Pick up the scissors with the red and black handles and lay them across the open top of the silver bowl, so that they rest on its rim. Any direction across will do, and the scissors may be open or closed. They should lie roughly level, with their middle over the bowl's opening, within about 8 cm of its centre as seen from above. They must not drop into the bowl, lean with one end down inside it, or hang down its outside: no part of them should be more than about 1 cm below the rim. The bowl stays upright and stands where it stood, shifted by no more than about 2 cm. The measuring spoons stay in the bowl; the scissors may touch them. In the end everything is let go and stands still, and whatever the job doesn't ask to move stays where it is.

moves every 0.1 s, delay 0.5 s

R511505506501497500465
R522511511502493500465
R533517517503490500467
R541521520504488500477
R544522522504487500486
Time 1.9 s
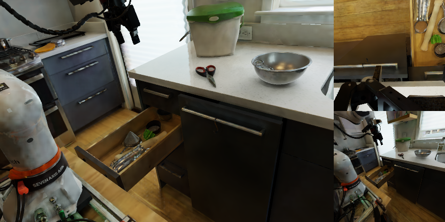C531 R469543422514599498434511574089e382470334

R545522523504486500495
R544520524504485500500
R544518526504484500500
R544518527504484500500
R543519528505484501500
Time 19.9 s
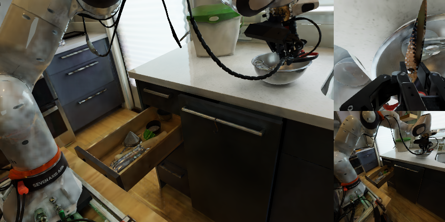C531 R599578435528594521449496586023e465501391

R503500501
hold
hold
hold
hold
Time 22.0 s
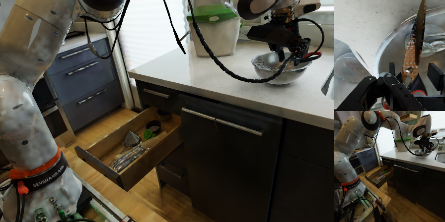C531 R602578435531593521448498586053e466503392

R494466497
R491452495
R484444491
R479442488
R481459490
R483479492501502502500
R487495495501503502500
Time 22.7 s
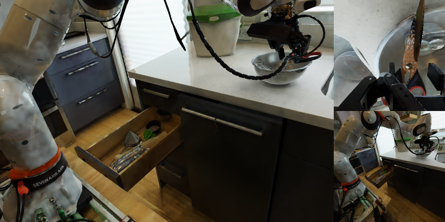C531 R601575435532593521447499585053e465501391

R491503496500503502500
R493504497
R494501498
R495499498
R497497499
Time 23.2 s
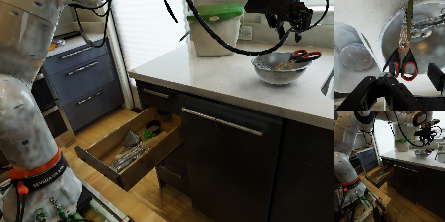C531 R598558433532592521447499585053e461494388

R498497499
R500498499
hold
hold
R502501501
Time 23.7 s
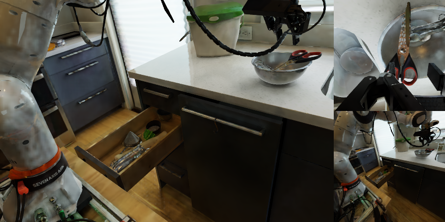C531 R596559432530593521448498586053e460493388

R502501501
R502500501
R502500501
R502500501
R502500501
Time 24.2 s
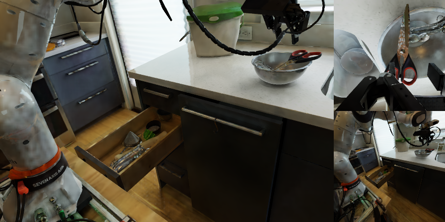C531 R595558431530593521449498586053e459492388

R502501501
hold
hold
hold
hold
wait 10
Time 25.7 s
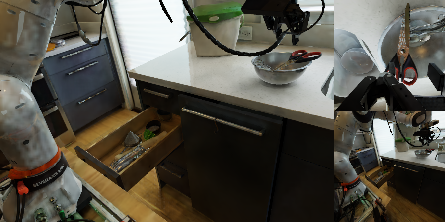C531 R596559432531593521449498586053e459492388

done
